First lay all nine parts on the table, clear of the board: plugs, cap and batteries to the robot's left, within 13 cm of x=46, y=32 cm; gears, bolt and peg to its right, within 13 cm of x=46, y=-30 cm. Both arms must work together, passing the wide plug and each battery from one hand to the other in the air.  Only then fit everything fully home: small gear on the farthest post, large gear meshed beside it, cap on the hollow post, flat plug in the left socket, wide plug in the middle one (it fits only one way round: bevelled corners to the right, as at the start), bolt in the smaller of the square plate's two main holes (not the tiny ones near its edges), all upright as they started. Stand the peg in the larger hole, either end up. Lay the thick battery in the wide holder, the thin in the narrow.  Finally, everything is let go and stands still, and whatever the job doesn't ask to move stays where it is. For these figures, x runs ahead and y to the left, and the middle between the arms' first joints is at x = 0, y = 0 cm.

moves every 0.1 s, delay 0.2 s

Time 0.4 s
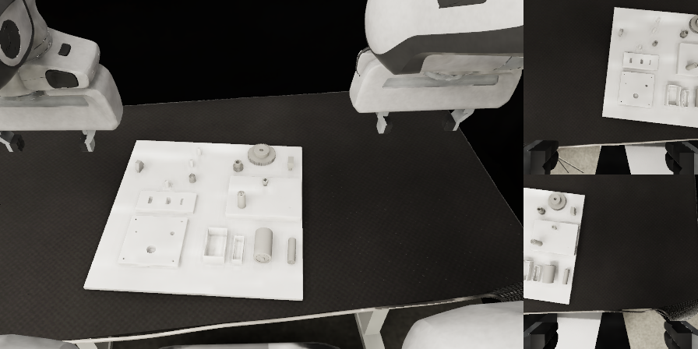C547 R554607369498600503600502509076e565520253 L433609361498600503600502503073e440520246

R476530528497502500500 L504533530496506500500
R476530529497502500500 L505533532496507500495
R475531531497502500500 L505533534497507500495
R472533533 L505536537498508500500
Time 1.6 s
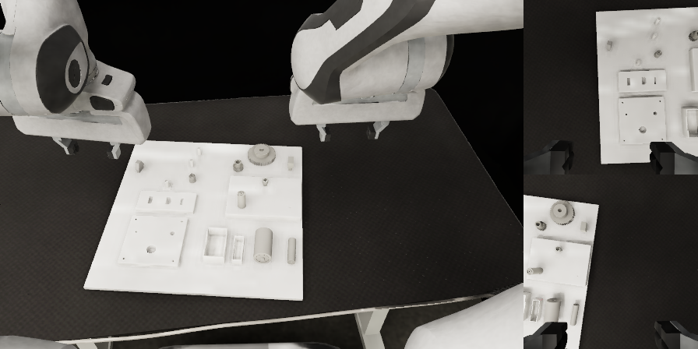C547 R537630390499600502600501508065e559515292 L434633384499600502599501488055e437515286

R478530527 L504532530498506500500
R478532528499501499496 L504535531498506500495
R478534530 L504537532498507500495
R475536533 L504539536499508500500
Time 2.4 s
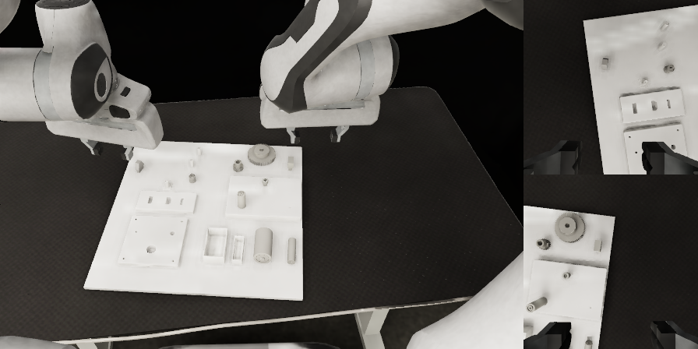C547 R526644404498600500600502508059e554521315 L435649399500600501598501478043e436522310

R479531527 L505533530499506500500
R479533529500500499496 L505536531499506500496
R478534530 L505538532499507501500
R476537534 L505540536499507501500
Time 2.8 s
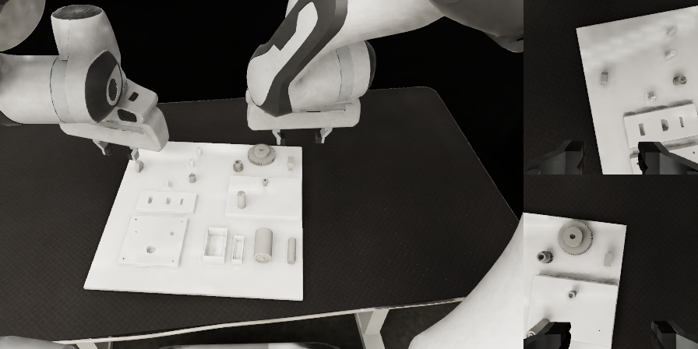C547 R520651411498600500600502508060e551527325 L435657407500600501596500473038e436528320

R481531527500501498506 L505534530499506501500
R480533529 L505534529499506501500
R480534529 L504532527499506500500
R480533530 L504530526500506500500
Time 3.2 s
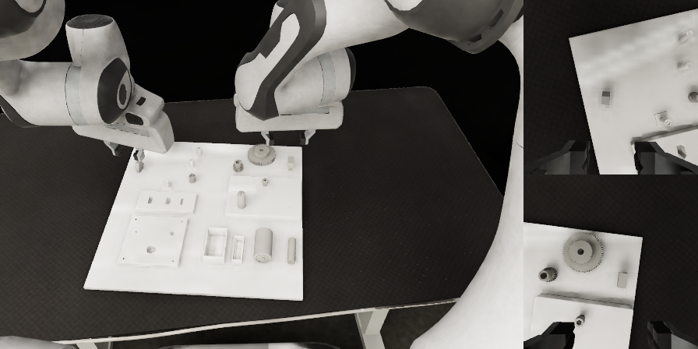C547 R514658418498600500600502508055e548533334 L436665415500600500595500469033e436535329

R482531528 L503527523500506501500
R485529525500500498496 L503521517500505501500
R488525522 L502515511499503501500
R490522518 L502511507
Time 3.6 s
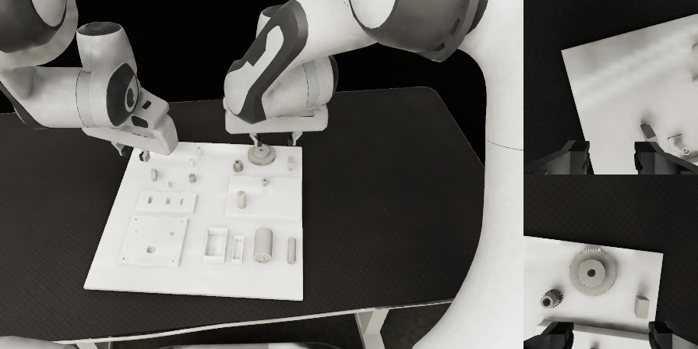C547 R508666425498600500600502508055e545541341 L437672421500600500594500465033e436541335

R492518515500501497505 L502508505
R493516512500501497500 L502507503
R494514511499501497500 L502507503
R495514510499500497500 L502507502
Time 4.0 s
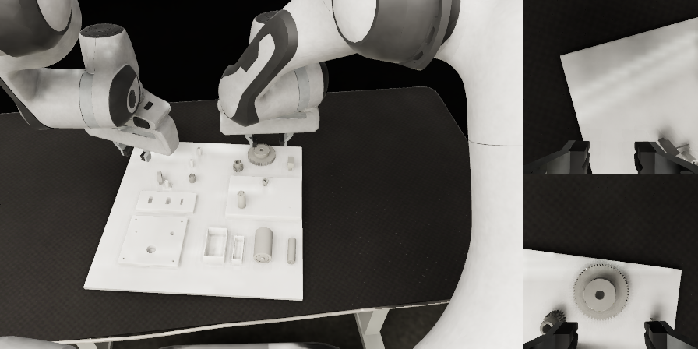C547 R505670429497600500600503508049e543546345 L437672423500600500594500465033e436543337

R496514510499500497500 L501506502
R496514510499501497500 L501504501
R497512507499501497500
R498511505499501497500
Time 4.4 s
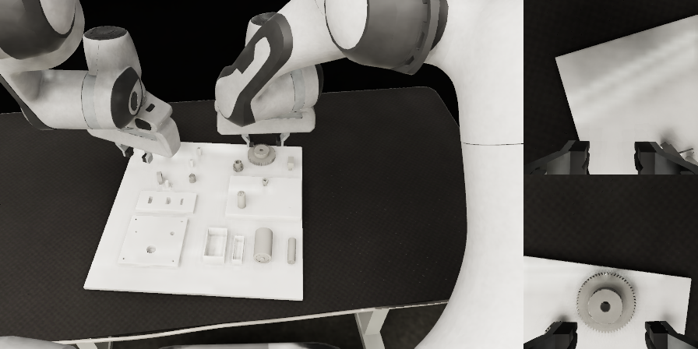C547 R504672431497600500600503508050e542548346 L437675423500600500593500463033e436544338

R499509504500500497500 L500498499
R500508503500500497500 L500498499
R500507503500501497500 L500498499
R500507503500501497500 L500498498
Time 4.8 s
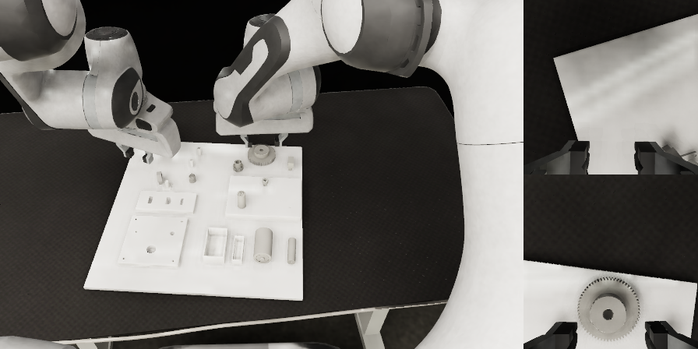C547 R503673432497600500600503508050e542550347 L437675423500600499593500463033e436545338

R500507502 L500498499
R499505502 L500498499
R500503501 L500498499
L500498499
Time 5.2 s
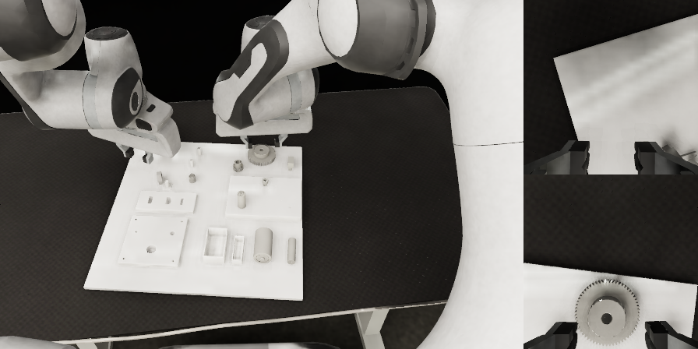C547 R503674432500600500600500507050e541550348 L437675423500600499593500463033e436545338

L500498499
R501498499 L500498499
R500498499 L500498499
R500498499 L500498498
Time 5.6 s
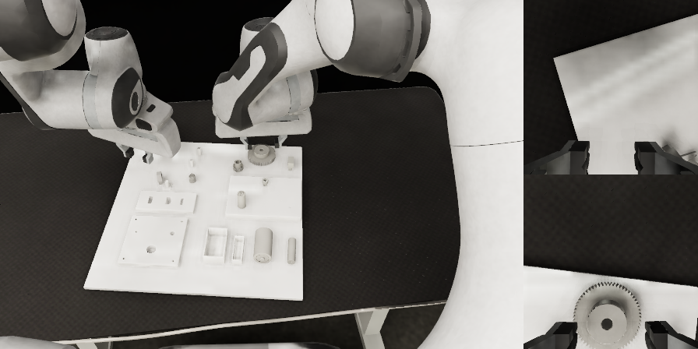C547 R503675433500600500600500507050e540551348 L437675423500600499593500463033e436545338

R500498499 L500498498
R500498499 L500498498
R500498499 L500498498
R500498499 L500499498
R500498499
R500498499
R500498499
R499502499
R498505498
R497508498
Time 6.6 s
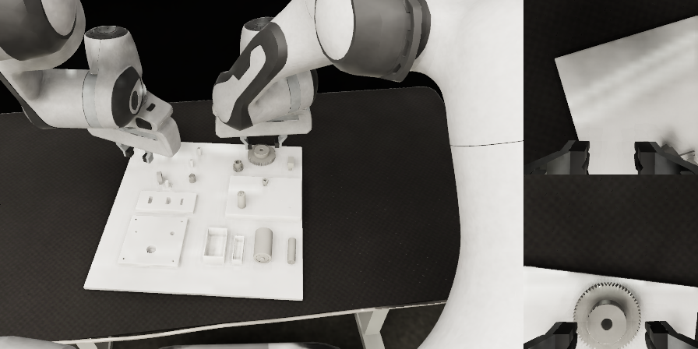C547 R503675433500600500600500507050e540551348 L437674423500600499593500464033e436544338

R497509498
R497512499
R498514499
R499515500
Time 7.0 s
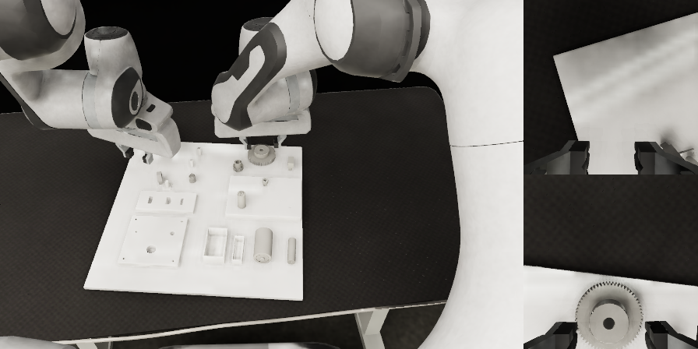C547 R503675432500600500600500507050e540552348 L437674423500600499593500464033e436544338

R499514501
R499512502
R498510503
R498509504
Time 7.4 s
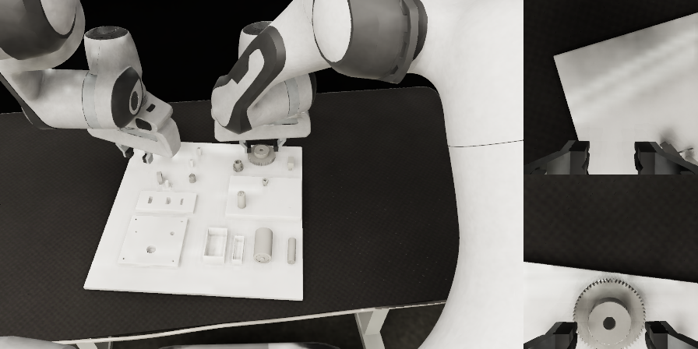C547 R503677431501600499600499507050e540552349 L437674423500600499593500464033e436544338

R498508504
R498508504
R498506503
R499504503
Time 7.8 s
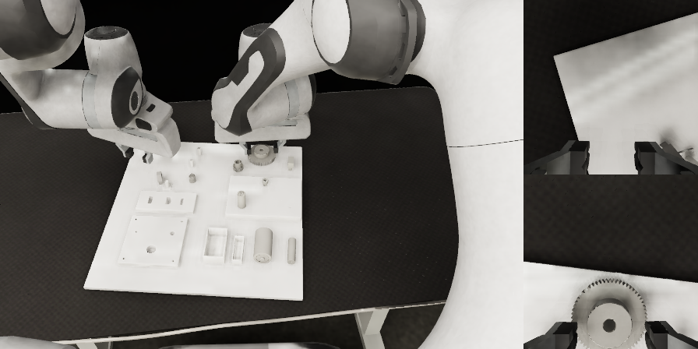C547 R502678432501600499600499507050e540553349 L437674423500600499593500464033e436544338

R500501502
hold
R501498500
R501498499
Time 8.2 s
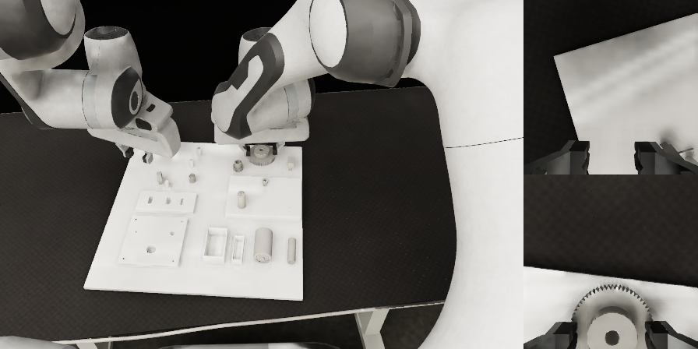C547 R502680432500600500600500507050e540554350 L437674423500600499593500464033e436544338

R501498499
R501498499
R501498499
R500498499
R500498498
R500498498
R500498499
R501498499
R501498499
R501499499499500500460
R501499498499500500460
R501500498499500500463
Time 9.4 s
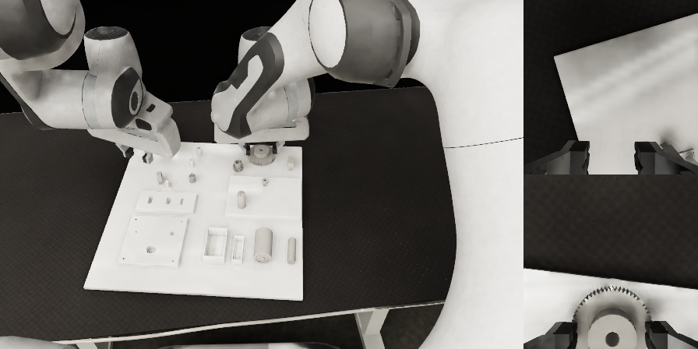C547 R502679433500600500600500507043e539554350 L437674423500600499593500464033e436544338

R501500498499500500468
R501500498499500500468
R501500498499500500468
hold
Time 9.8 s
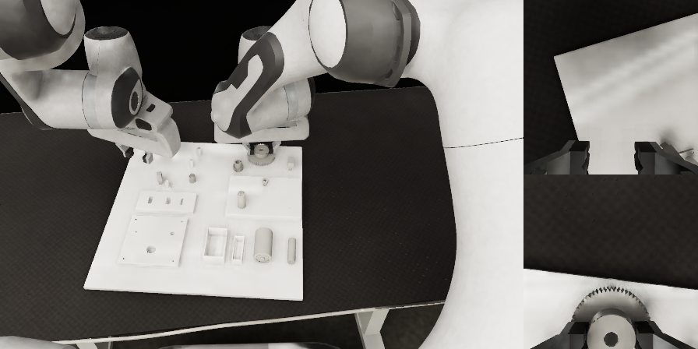C547 R502679433500600500600500507033e539554350 L437674423500600499593500464033e436544338

hold
hold
hold
R500487499
R500474499
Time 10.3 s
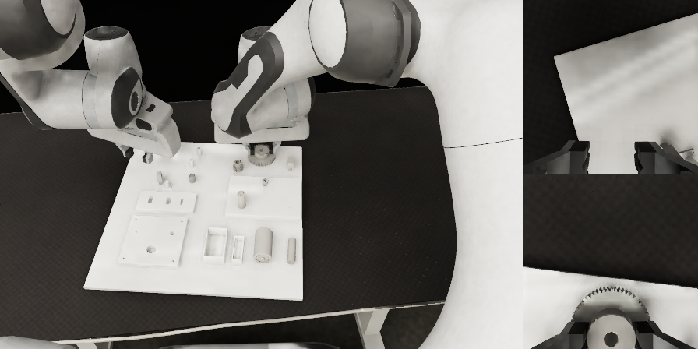C547 R502679432500600500600500507033e540554349 L437674423500600499593500464033e436544338

R507462498
R514455495
R518459492
R529475488
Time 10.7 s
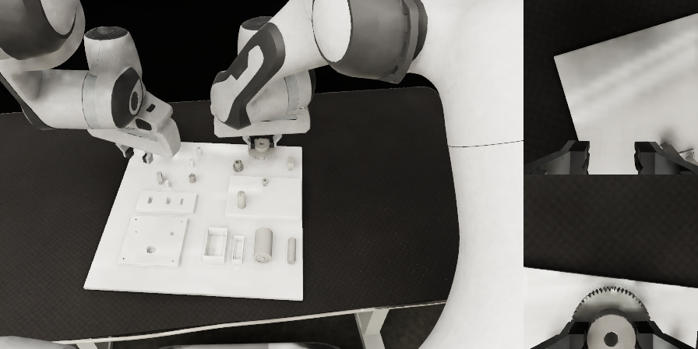C547 R503673433501600500600499507033e540551348 L437674423500600499593500464033e436544338

R537491485
R542503483499498502490
R545508484500498502490
R545509486501498503490
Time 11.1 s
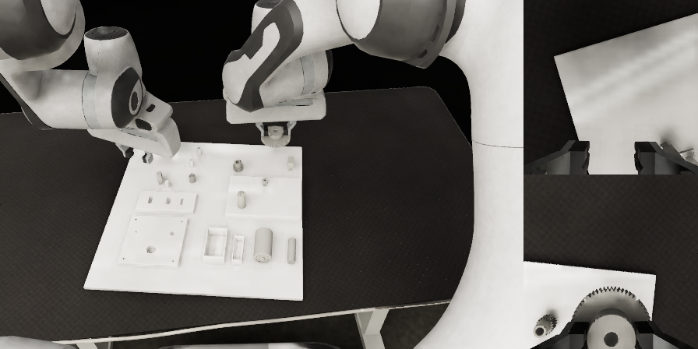C547 R511665431502600499600498505033e545543343 L437674423500600499593500464033e436544338

R543508487502498503490
R543506487502498503490
R543505487502498503490
R542504487502498503490
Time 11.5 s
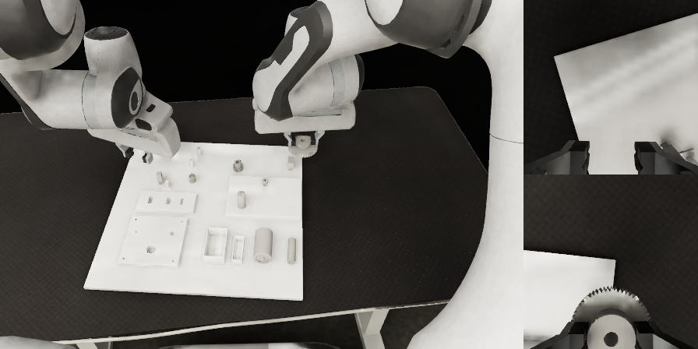C547 R526668427502600498600498506033e550541342 L437674423500600499593500464033e436544338

R542504487502498503490
R542504488502498503490
R542505488503498503490
R542505488503498502490 L504500497501495500500
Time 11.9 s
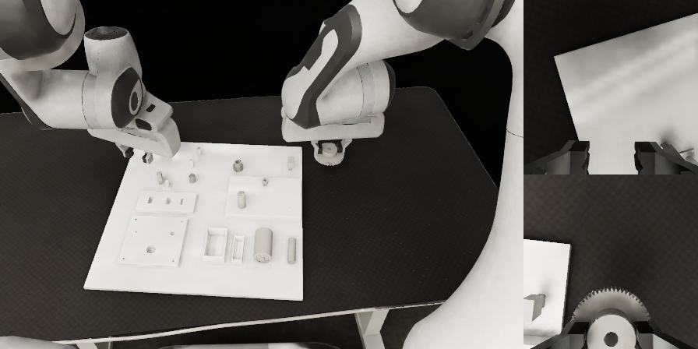C547 R540670423502600498600498506033e556539341 L437674423500600499593500464033e436544338

R543506488503499502490 L508499494501490500500
R541506489502499502490 L512499491500487500500
R534513491502499502490 L515498487500484499500
R525518494502498503490 L516496486500482499500
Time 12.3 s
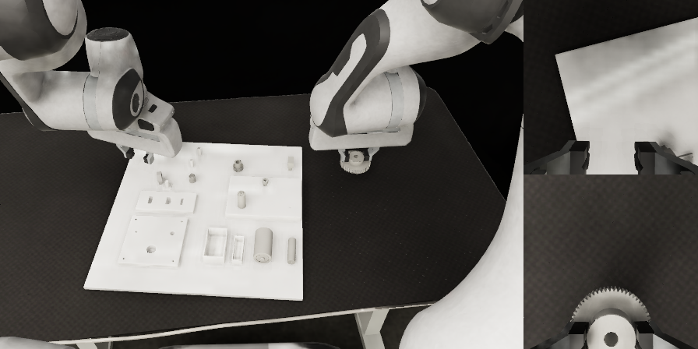C547 R553672419502600498600498506033e561538340 L438675423499600500595501469033e437544338

R516519497503498503490 L514494487500483499500
R507520500503498502490 L514491485500482498500
R502519503503499502490 L514489485500482498500
R499517505502499502490 L513489485500483498500
